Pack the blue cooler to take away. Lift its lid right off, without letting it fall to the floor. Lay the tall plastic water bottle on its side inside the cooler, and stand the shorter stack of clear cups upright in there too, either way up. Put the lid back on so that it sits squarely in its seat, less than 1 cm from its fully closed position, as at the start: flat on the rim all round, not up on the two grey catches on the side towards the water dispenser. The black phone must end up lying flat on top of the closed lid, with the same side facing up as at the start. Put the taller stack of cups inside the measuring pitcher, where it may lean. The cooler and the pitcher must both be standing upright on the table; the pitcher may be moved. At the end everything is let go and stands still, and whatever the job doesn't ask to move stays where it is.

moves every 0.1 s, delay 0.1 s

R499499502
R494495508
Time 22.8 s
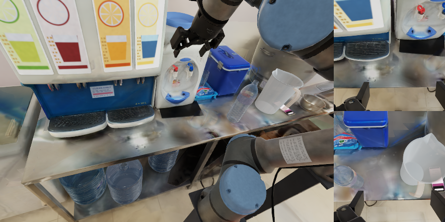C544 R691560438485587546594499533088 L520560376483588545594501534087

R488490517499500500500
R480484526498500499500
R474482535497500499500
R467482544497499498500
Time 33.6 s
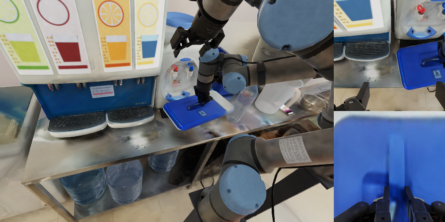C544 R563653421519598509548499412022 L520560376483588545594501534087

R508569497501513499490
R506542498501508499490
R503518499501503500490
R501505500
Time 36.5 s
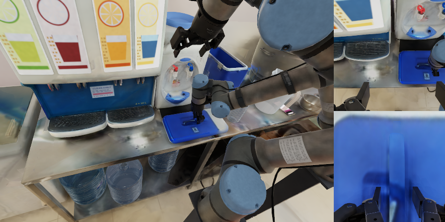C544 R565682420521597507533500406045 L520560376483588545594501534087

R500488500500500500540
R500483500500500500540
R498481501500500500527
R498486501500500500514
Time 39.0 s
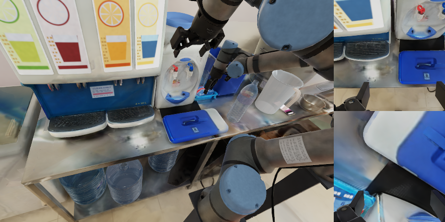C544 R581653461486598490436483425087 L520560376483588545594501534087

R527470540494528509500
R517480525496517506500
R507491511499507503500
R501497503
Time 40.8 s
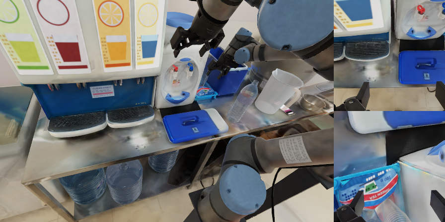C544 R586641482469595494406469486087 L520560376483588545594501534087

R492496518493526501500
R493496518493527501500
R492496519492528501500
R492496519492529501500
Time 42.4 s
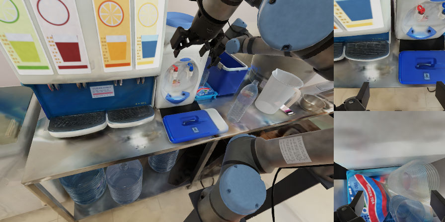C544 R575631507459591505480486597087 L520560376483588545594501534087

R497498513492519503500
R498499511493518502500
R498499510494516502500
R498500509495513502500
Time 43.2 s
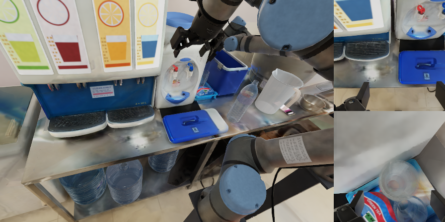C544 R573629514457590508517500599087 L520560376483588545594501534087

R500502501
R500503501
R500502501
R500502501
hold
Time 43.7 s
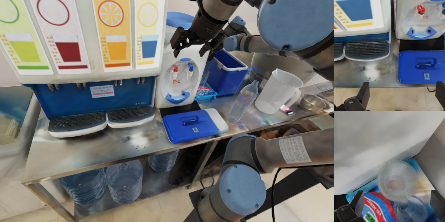C544 R573629514457590508518500598087 L520560376483588545594501534087

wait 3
R498506501
R495511502
R493514503
R492514502
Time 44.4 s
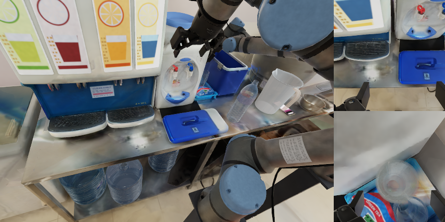C544 R572632515457590508518500598087 L520560376483588545594501534087

R493512502
R492513502
R492513502
R491514502
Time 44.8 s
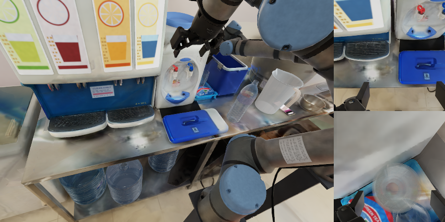C544 R570637515457590508518500598087 L520560376483588545594501534087

R492514502
R492512502
R495507500
R497502500
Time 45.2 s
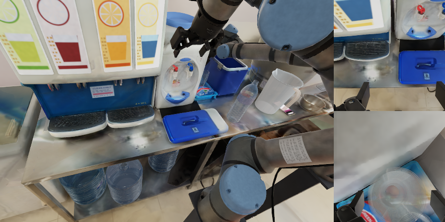C544 R567642516457590508518500598087 L520560376483588545594501534087

hold
hold
R499500499500500501460
R499500499500500501460
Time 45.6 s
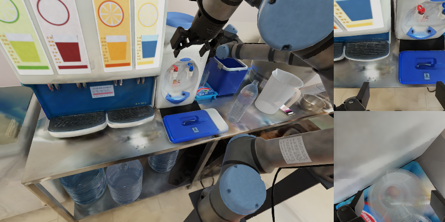C544 R567642516457590508518500598087 L520560376483588545594501534087

R500500499500500500460
R501499500500500500460
R501499500500500500460
R500499500500500500460
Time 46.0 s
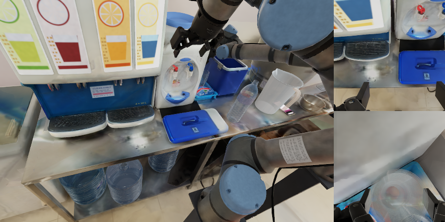C544 R567642516457590508518500598071 L520560376483588545594501534087

hold
hold
hold
hold
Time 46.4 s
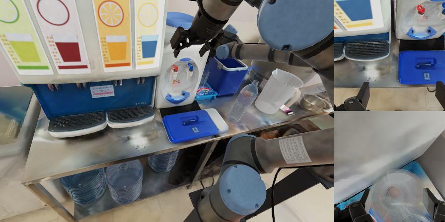C544 R567642516457590507518501598071 L520560376483588545594501534087

R499493500
R499487500
R499483500
R499483500
R499483500
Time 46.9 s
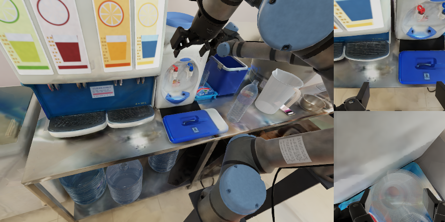C544 R567638516457590507518500598071 L520560376483588545594501534087

R498482500
R498487500
R498487499
R499486499
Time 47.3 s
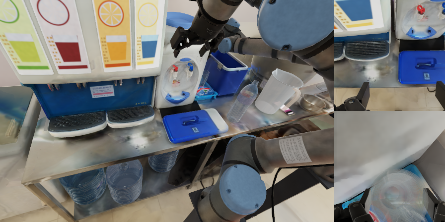C544 R567633516457590508518500598071 L520560376483588545594501534087

R499482499
R498482500
R498482500
R498482500
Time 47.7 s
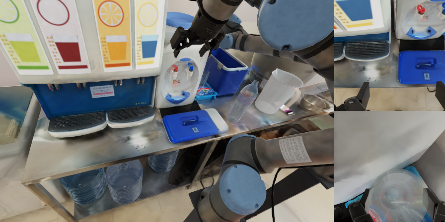C544 R567627516457590507518500598071 L520560376483588545594501534087

R499487500
R499493500
R499498500
hold
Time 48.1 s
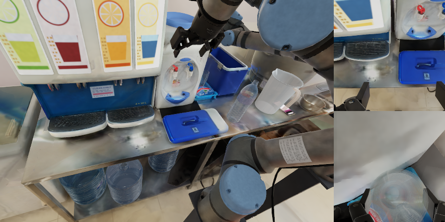C544 R566623516457590508518500598071 L520560376483588545594501534087

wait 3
R506473500502497504490
R521413498506490513490
R538360493510484521490
R530397494508488515490
R523432492506492510490
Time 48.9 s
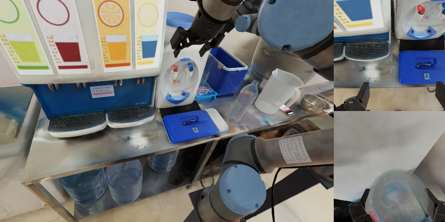C544 R574591515442581508506495600071 L520560376483588545594501534087

R509478496502497503490
R508482497501498503490
hold
R500503501
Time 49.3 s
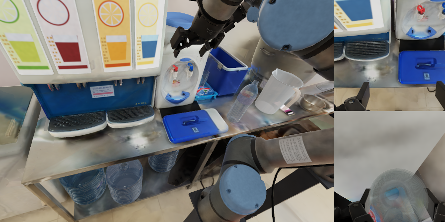C544 R578579513437577508502492600071 L520560376483588545594501534087

R500503501
R500503501
R500502501
hold
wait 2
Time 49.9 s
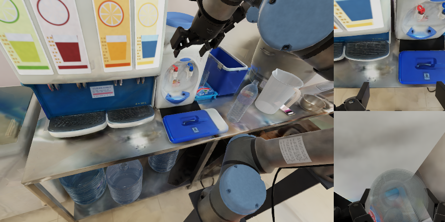C544 R578580513437577508502492600071 L520560376483588545594501534087

hold
R517497503500501499490
R562488510501505498490
R624477512503509496490
R600479508503507497490
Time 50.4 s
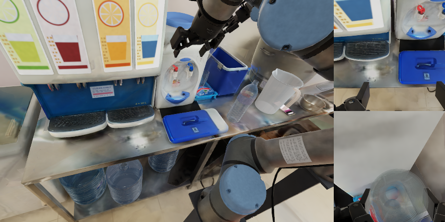C544 R591578516438578510506492599071 L520560376483588545594501534087

R627478497503509496490
R659480479502511494490
R641482479502510495490
R635486461502510495490
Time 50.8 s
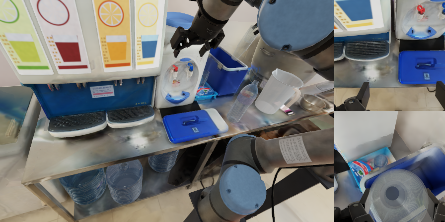C544 R643570514445581520518488598071 L520560376483588545594501534087

R639495443501511494490
R622495448501510495490
R593500445501508496490
R577505446500507497490
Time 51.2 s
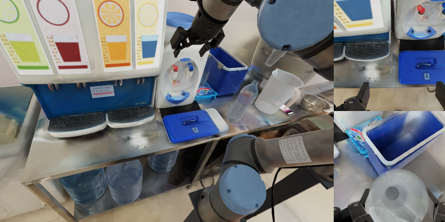C544 R687568498453584527529485595071 L520560376483588545594501534087

R576504444500507496490
R531502475500503498490
R507501493
hold
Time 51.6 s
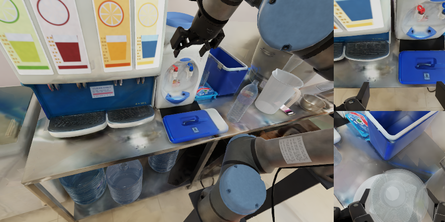C544 R708569484458585530534484593071 L520560376483588545594501534087

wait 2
R500520505499499500490
R498569514495495499490
R497629519490490498490
R497601512492492498490
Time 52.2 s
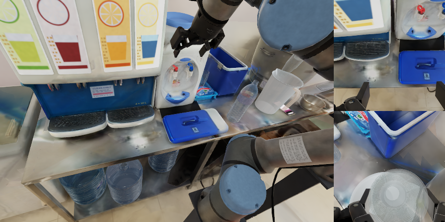C544 R708584487458587526531487594071 L520560376483588545594501534087

R497611501491492499490
R497610491492492499490
R497615486491491500490
R498552491496496500490
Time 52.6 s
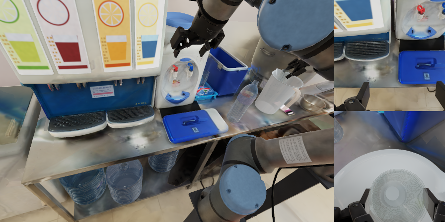C544 R707627487457590511520498598071 L520560376483588545594501534087

R499513497
hold
hold
hold
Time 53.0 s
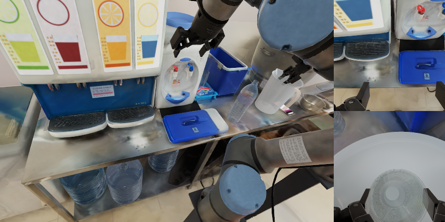C544 R707635485457590508518500598071 L520560376483588545594501534087

R500506500
R500512500
R499515500
R499514500
R500513500
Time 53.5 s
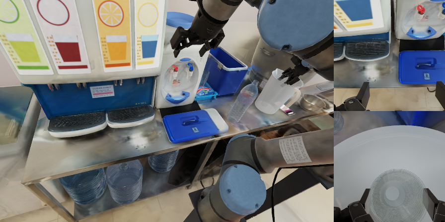C544 R707639485457590508518500598071 L520560376483588545594501534087

R500509500
R500505500
hold
hold
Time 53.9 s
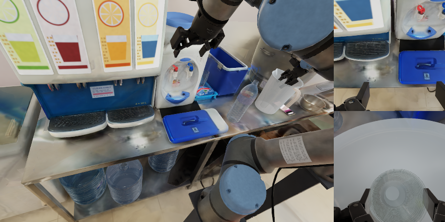C544 R707641485457590508518500598071 L520560376483588545594501534087

hold
R500500500500500500517
R500500500500500500517
R500500500500500500517
R500500500500500500510
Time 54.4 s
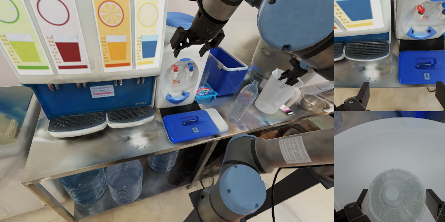C544 R707642485457590508518500598083 L520560376483588545594501534087

hold
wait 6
R503494499
R505489499
R507484499
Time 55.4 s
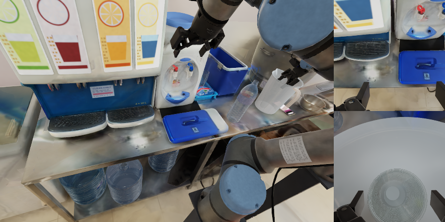C544 R707641485457590507518501598087 L520560376483588545594501534087

R507483500
R508483499
R507484500
R504489500
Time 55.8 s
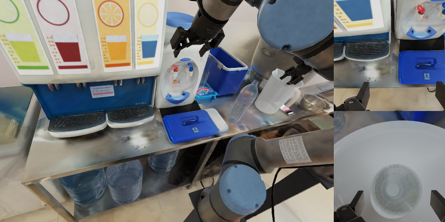C544 R710636485457590507518501598087 L520560376483588545594501534087

R501494501
R500497501
R500498501
R500498500
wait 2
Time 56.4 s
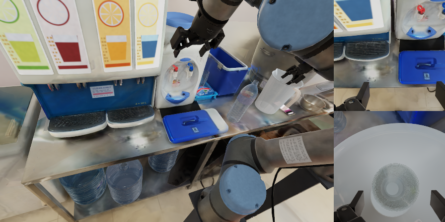C544 R710634485457590508518500598087 L520560376483588545594501534087

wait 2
R500500500501499500500
R498498501503496500500
R496497501506492499500
R494495502510488499500
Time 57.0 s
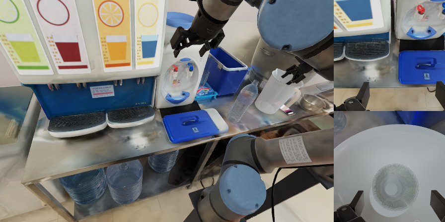C544 R710633485457590509515498599087 L520560376483588545594501534087

R492493502513484498500
R491491502516481498500
R489490502518478497500
R488489502520476496500
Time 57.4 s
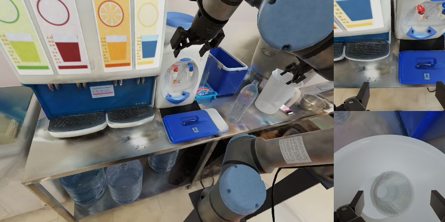C544 R707631485456589515495481598087 L520560376483588545594501534087

R487487502521474495500
R486485501522473494500
R486485500523472493500
R485484499524472493500
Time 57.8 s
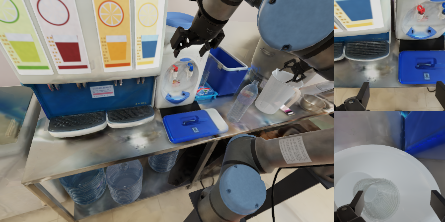C544 R703626486455586524462457582087 L520560376483588545594501534087

R486484498524472492500
R486484498524473492500
R486484497523475491500
R487485497522477492500
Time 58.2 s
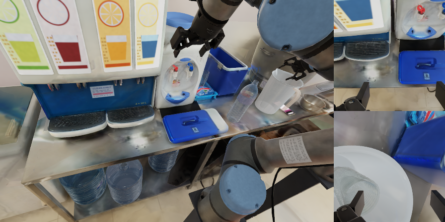C544 R697619485452581535432441543087 L520560376483588545594501534087

R488486496520479492500
R490488496518480492500
R491489496516483493500
R492491496513487494500
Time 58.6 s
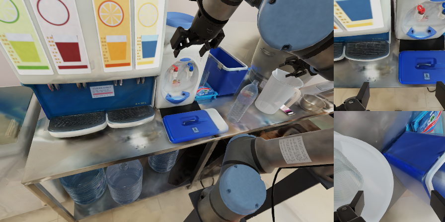C544 R694615484450577541420441513087 L520560376483588545594501534087

R494493497510491496500
R496496498506494497500
R499498500503497499500
hold
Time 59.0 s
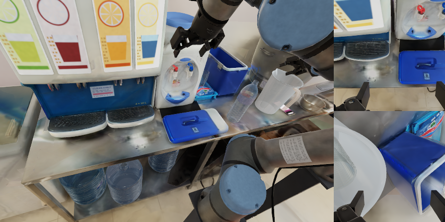C544 R692613483449574544417445497087 L520560376483588545594501534087

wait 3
R495501498501498499500
R481500492506491498500
R461499482512482496500
R444497471519474495500
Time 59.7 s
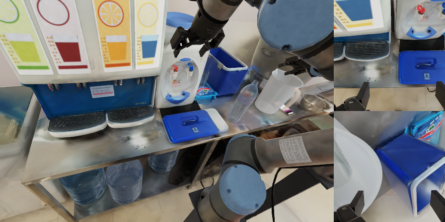C544 R688612481447573544417446488087 L520560376483588545594501534087

R434496460524468494500
R431495450528464494500
R432494442530463494500
R438493437531464495500
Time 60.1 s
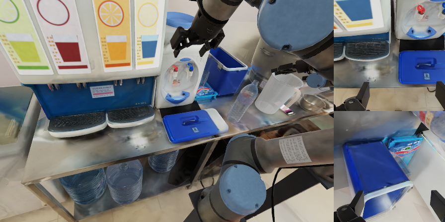C544 R665611466434563541428463442087 L520560376483588545594501534087

R447493437529467497500
R459493442526472498500
R471494453520479499500
R483496469513487499500
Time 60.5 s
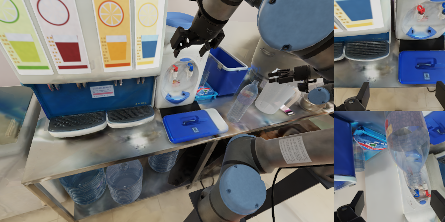C544 R647609443421553533457492410087 L520560376483588545594501534087

R493498487506494500500
R498499497
hold
hold
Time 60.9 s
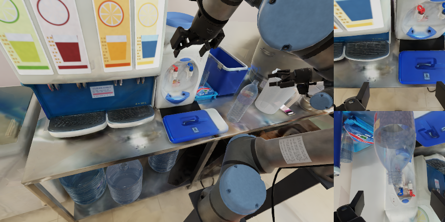C544 R644608438419550530465500406087 L520560376483588545594501534087

hold
R494503502500500500481
R490506504500500500481
R486508505500500500483
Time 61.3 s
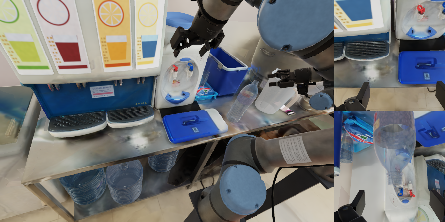C544 R643609438419550530465500406077 L520560376483588545594501534087

R486507506
R486507506
R488505505
R489506504500500500481
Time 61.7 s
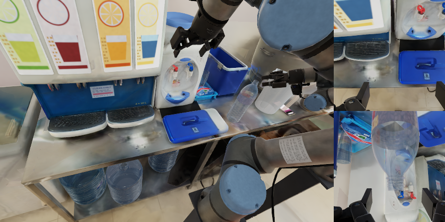C544 R639612440419550530465500406069 L520560376483588545594501534087

R488506505500500500481
R487507505500500500483
R488506505
R489505504
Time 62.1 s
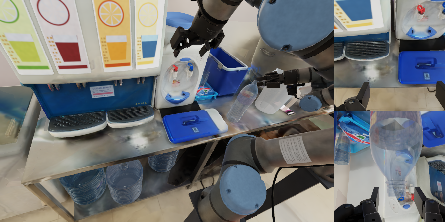C544 R634614441419550530465500406050 L520560376483588545594501534087

R490505505
R491504504
R494503503
R497501501
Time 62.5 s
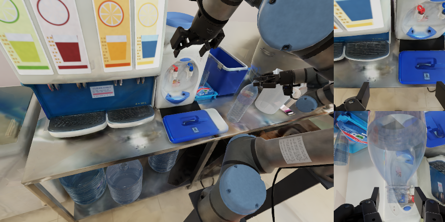C544 R631616443419550530465500406050 L520560376483588545594501534087

hold
hold
hold
R499499500500500500460
R500499500500500500460
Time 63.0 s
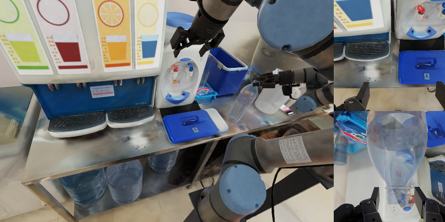C544 R631616443419550530465500406049 L520560376483588545594501534087

R500500500500500500460
R500500500500500500470
R500500500500500500473
R500500500500500500473
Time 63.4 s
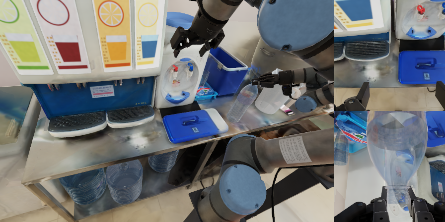C544 R631616443419550530465500406027 L520560376483588545594501534087

R500500500500500500473
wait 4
R500494500
R500488500
R500483500
R500483500
